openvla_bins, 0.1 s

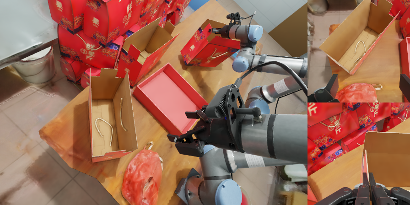R 375 -474 1039, -47 -41 78, 88 -11 47, 3. L 66 63 431, -65 2 76, 60 -59 54, 87. Camera 911, 36 -40 -84

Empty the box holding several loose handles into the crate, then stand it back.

137 128 110 125 113 131 0 128 128 128 128 128 128 255
